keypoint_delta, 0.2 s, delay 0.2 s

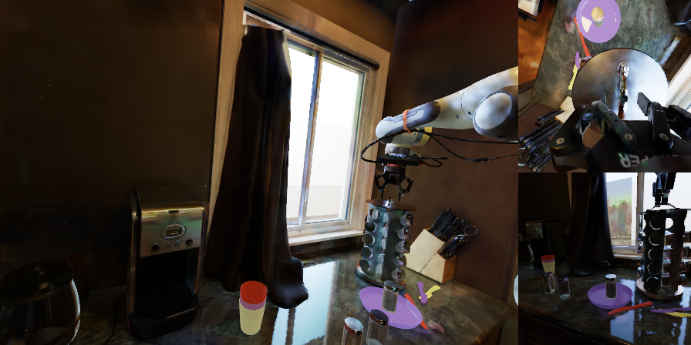R 576 137 876, -1 100 -1, -80 0 60, 58. Camera 501, 1 8 100, 100 -9 0

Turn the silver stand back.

R506510508499501505506501498
